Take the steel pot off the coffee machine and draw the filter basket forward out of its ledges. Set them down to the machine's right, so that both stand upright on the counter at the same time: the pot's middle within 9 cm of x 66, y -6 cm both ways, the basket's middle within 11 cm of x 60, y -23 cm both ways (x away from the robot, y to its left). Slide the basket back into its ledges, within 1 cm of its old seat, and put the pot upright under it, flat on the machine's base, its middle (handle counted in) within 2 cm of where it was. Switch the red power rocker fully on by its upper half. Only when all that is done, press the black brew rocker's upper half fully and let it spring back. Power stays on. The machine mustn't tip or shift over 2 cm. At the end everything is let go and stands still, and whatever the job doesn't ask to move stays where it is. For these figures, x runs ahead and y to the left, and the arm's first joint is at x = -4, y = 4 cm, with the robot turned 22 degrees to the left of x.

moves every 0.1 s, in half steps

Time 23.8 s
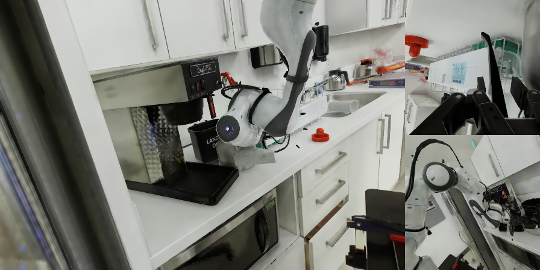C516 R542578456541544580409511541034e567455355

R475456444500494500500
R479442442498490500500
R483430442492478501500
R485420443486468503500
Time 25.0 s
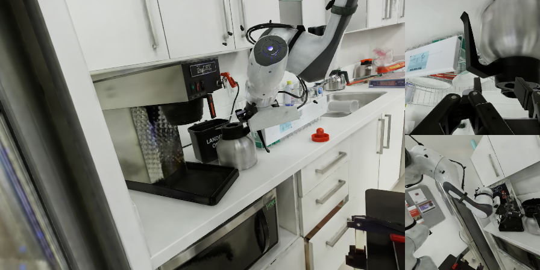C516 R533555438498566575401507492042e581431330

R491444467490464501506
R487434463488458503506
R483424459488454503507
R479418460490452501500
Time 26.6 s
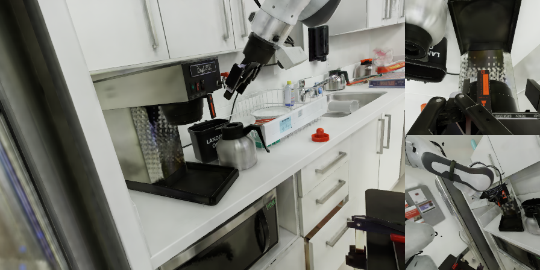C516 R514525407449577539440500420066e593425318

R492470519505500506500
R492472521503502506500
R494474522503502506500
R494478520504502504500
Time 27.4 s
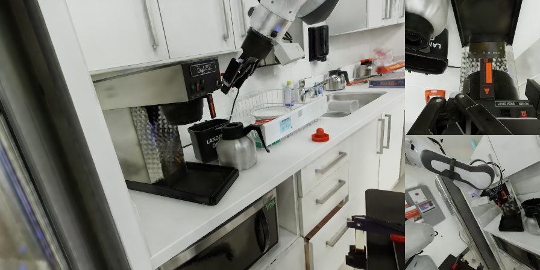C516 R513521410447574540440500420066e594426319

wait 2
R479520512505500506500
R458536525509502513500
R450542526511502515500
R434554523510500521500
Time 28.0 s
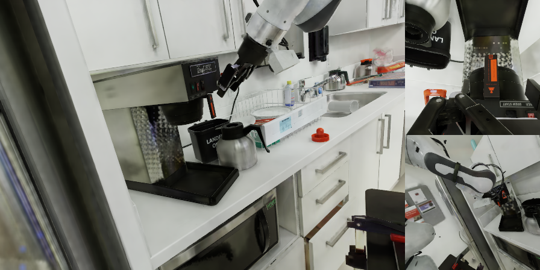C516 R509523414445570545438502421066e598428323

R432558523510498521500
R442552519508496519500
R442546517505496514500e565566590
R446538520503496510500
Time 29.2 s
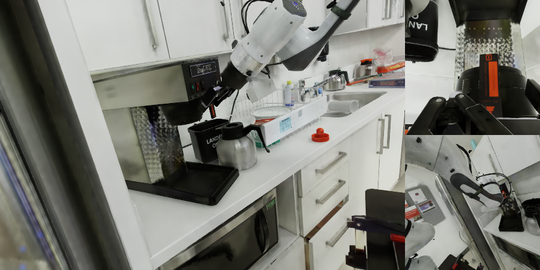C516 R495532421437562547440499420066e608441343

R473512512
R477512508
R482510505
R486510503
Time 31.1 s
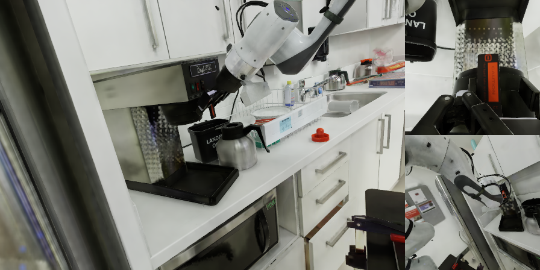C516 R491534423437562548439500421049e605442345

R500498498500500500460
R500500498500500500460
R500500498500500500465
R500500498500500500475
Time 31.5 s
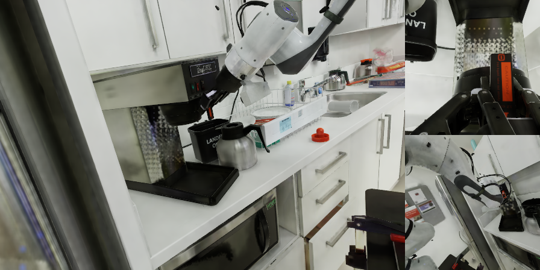C516 R491534423437562548439500421025e606442345

R500500498500500500475
R500500498500500500475
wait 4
R517500489
R532500481
R551500468
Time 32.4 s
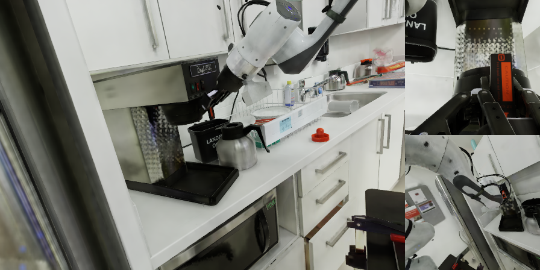C516 R492534422437562548439499421025e606442344

R565500463
R574500458
R578498454
R555498466
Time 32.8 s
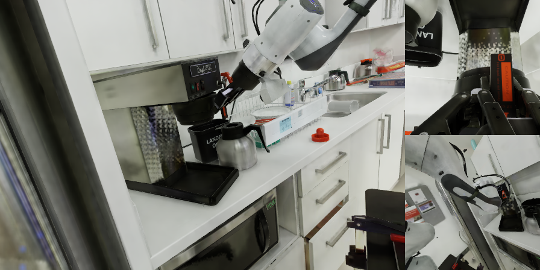C516 R502534417438562547439500421025e615440339

R551498468
R544496472e557508471
R542496471e557510471
R534496481
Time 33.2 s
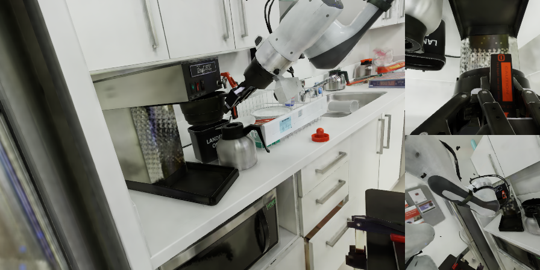C516 R509534412438563547439500421025e621440334

R529494484
R525494488
R521492488
R521492490
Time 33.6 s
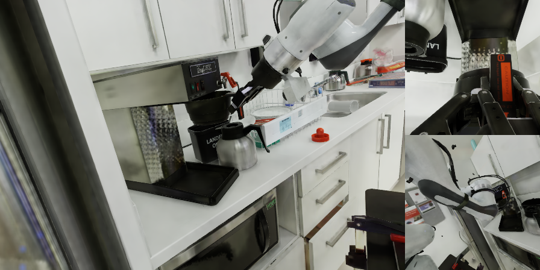C516 R513535409438563547439499421025e625440331

R519492492
R519490492
R519490492
R517490493e533514487
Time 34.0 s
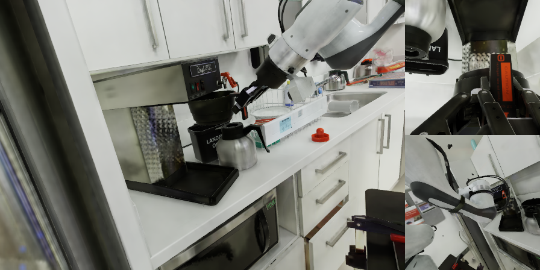C516 R516535408439563547438499421025e627440329

R512488497e531514490
R506486502
R500482506
R497482508
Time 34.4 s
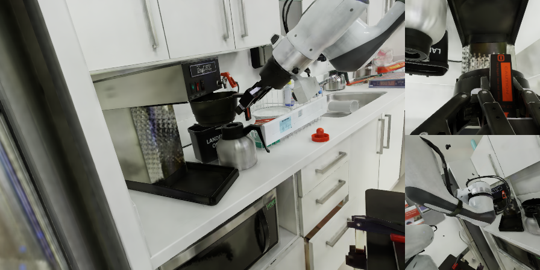C516 R517536407438563547439499421025e629441328

R497482508
R497484508
R497486508
R500490506
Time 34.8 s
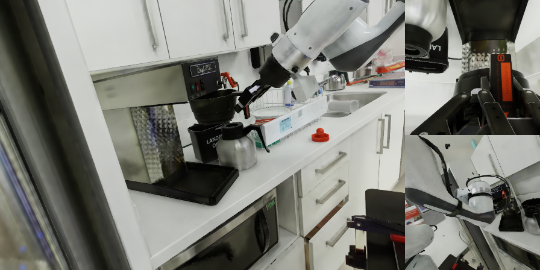C516 R517534407438562547439500421025e630442328

R500494504
R500496502
hold
hold
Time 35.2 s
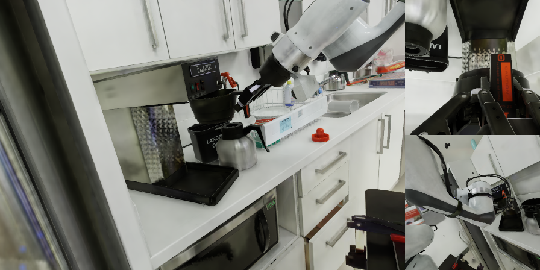C516 R517534407437562548439500421025e631442328

hold
R521516490
R540536477
R542538475
R551540492500510500490
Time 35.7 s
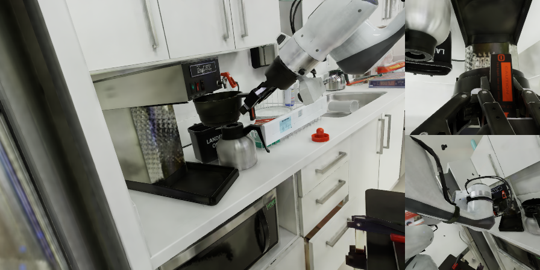C516 R522537406439562549438500422025e635444326

R555538513502518502490e561544487
R557532541502528500490e553542492
R558528557500534500490
R542520548498528502490
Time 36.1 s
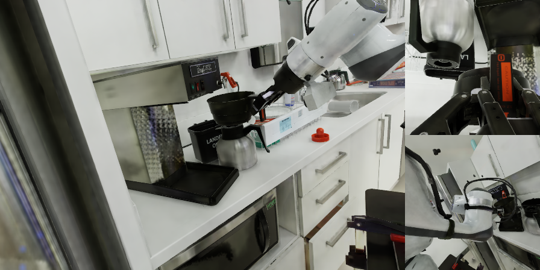C516 R531540413447561559426501433025e641448324

R540518553498530502490
R541518560498534502490
R536518551498530502490
R540516555498534502490
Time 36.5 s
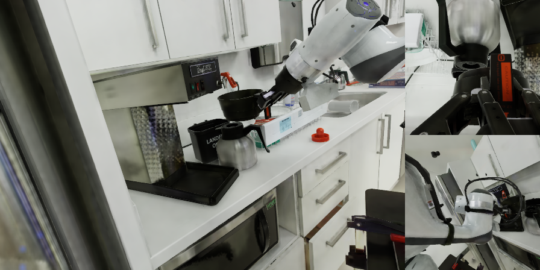C516 R537541422458561567416502445025e643450324

R545516562496538504490
R536514553496532504490
R542514554498536504490
R549514558498540502490
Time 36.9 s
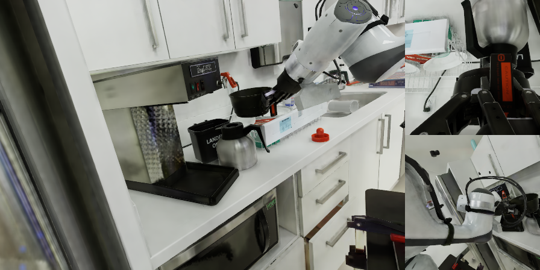C516 R545542430471562573408501462025e644451324

R536514545498532502490
R545512544500534502490e485494515
R554512547500540502490e483492515
R543512538500532502490
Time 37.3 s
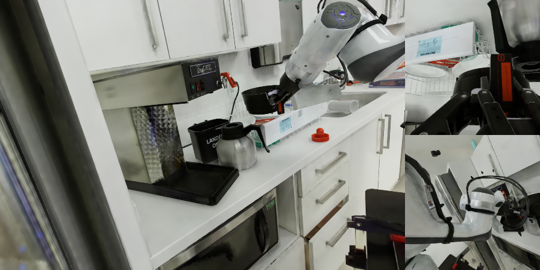C516 R555543436485562577402502480025e644451324

R549510534500534504490
R557510535502538504490
R548510528502532504490
R548520528502532502490
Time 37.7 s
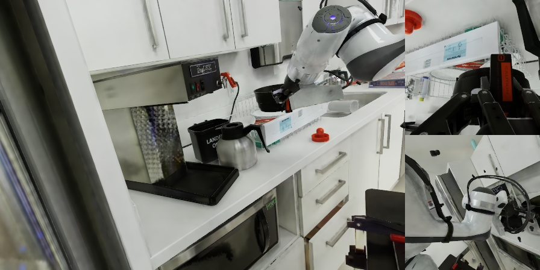C516 R564544440498563578400501497025e644451325

R552532528502532502490
R550556530502532502490
R542574531504530502490
R522586530504520502490
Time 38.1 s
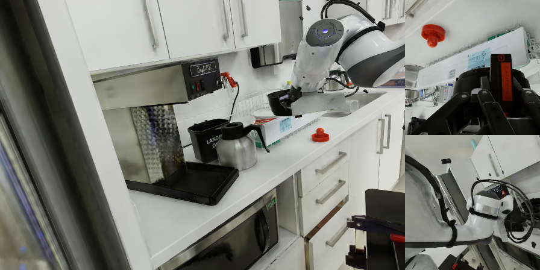C516 R573553442511564576401501513025e643453328

R504592530506512502490
R494582528508506503490e480536569
R488584527510504503490e482542567
R486586525510500503490
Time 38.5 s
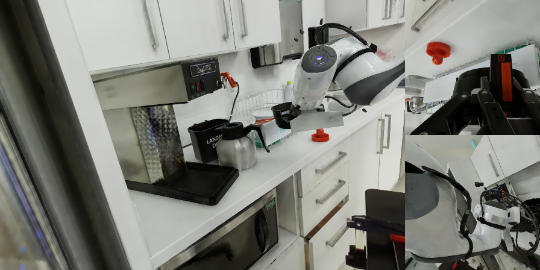C516 R574566444514565575402501518025e643459336

R484590525510500501490
R484566523508498501490
R482570523508498503490
R484570523510498503490
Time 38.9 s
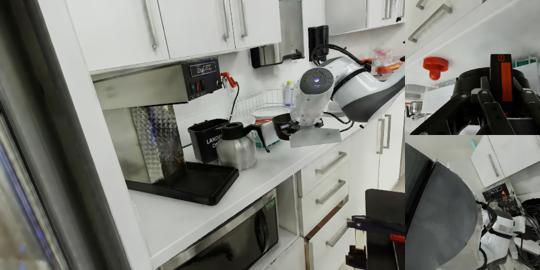C516 R574578445515565575402501518025e642466343

R486572521510498501490e472534552
R487560517510498501490e468522546
R485550517510498501490
R485538517510496501490
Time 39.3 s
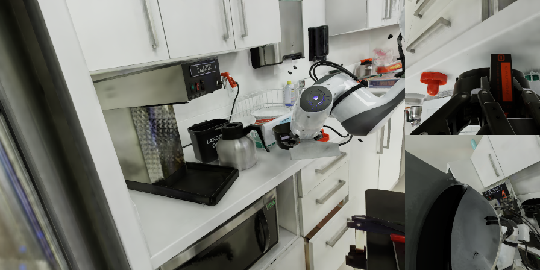C516 R573587445515565574402501519025e641472348

R489532517510496501490
R491528513510496501490e465498529
R491520513510496501490e466490525
R489516511510496501490
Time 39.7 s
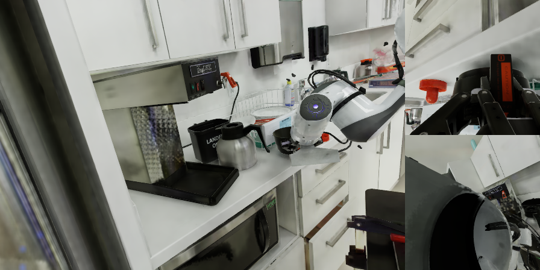C516 R574593446515565574402501519025e640475350

R487512513510496501490
R489512511510496501490
R489514511510496501490e462486523
R491516511510496501490e462486523
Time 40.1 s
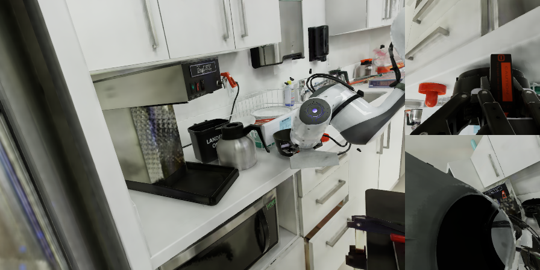C516 R573595446516565574402501520025e638475352

R489510511510494501490
R489504511510494501490
R491500507508494501490
R494500505508494501490
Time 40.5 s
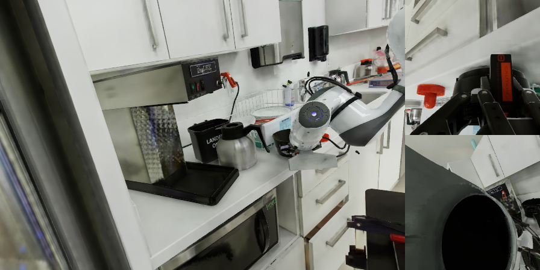C516 R573596447515564575402500520025e637475353

R494500503508494499490
R494500503508494499490
R494498503506496500490
R496498502
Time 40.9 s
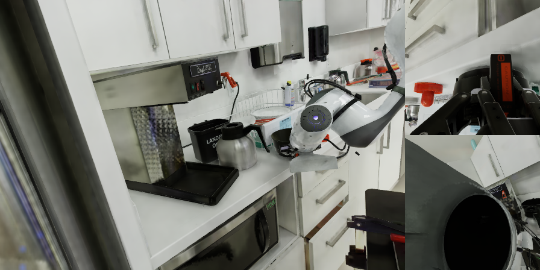C516 R572597447514562577402501518025e636475354

R498498500
hold
hold
hold
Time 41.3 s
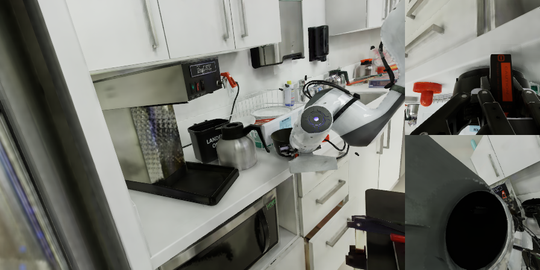C516 R572597447514562578402500518025e634473355

hold
hold
hold
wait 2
R500496500500500500528
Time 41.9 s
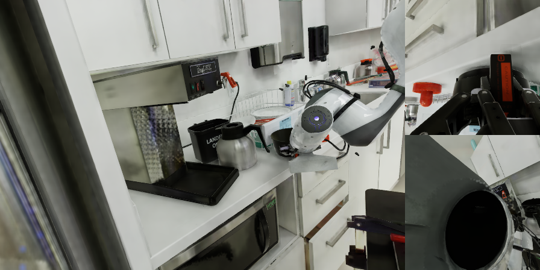C516 R572597447514562577402500517025e634473355

R500496500500500500527
R500496500500500500527
R500500498500500500519
R500502496498500500510
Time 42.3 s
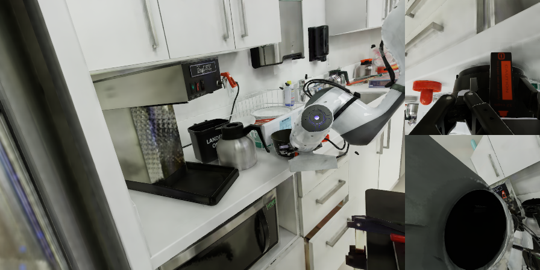C516 R572596448514561578402500517051e634473354

R498504496
R498504494
R498504496
R500504496
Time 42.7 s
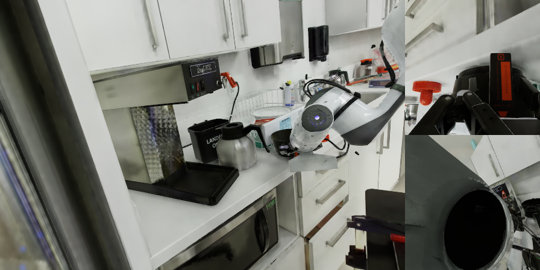C516 R572596447513561578401500517052e634473354

hold
hold
hold
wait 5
R500502502500500500486
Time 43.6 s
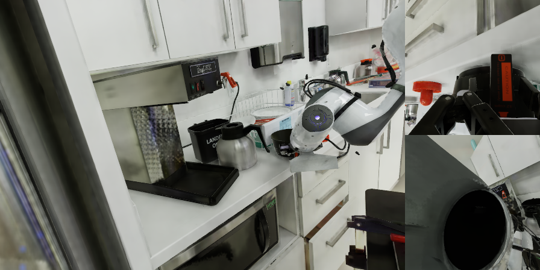C516 R572596447513562578401500517051e634473354

R500502504500500500486
R500502504500500500460
R500502504500500500460e494498503
R500502504500502500462e494498503
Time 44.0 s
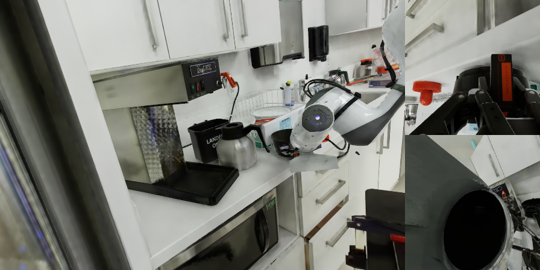C516 R572596447513562578401500517028e634473354

R500502504500502500470
R500502504500502500475
R500502504500502500475
R500502504500500500475
hold
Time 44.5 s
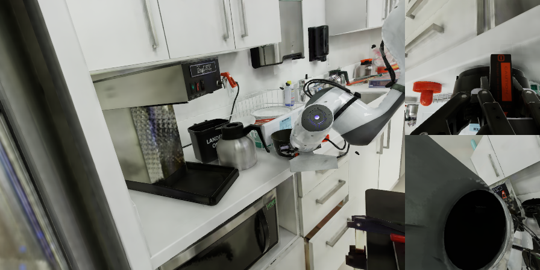C516 R572596447514562577402500517025e634473354

hold
hold
hold
R500490500
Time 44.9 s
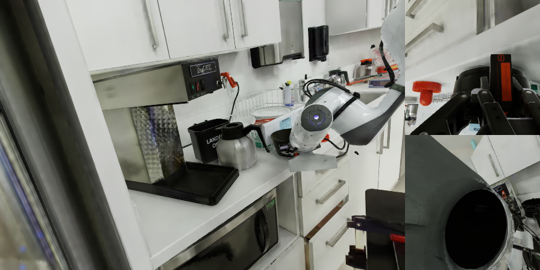C516 R572596448514562577402500517025e634473355

R500478498
R502450496
R505422492e481422468
R507378491e472386446
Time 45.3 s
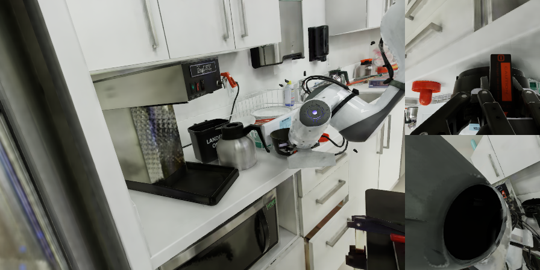C516 R571593448513563576402498518025e633469353

R513342487
R518318481504498494490
R518356479505496492490
R520358476505496490490
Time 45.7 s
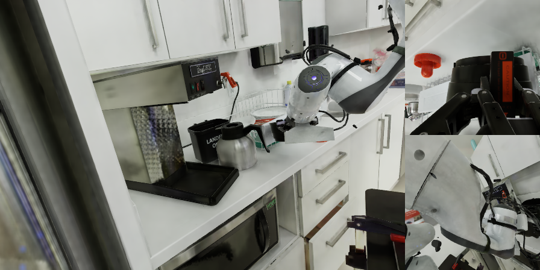C516 R571575449512564576402496519025e630456345

R514370471505494490490
R510364471503494490490
R499374468503486490490e418388399
R489386463503480488490e412396402
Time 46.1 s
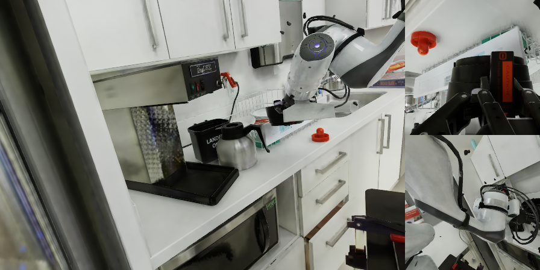C516 R569557447508563577401494515025e625443335

R469412457505472486490
R456434454505466486490
R444460451503460488490
R436476453505454488490
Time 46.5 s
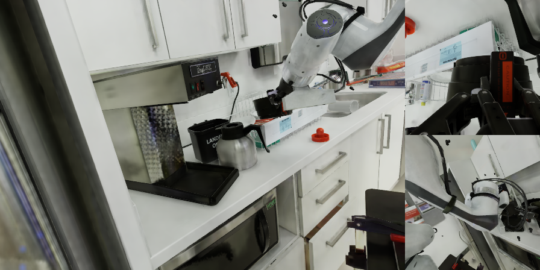C516 R559546442496563578400496498025e617434326

R455486466505462490490
R455488464505460492490
R449486460504458494490
R460486469506464497490
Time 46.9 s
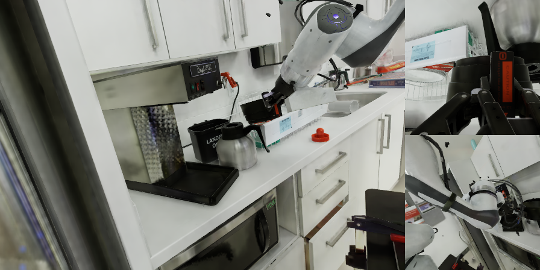C516 R549545435480563575403498476025e616433325

R457484460506462497490e561524493
R452486448506456498490
R462486455506462500490
R462484447506460502490
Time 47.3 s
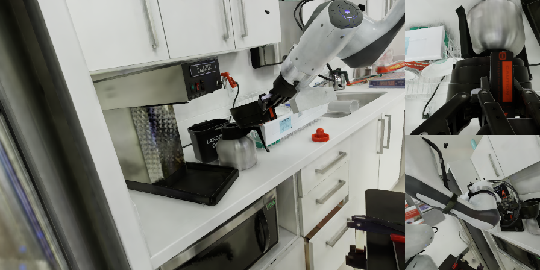C516 R541545427468564570409499459025e621435325

R461480439506458502490
R468476447508462503490e591548489
R467474443510460503490e595554488
R465472437510458503490
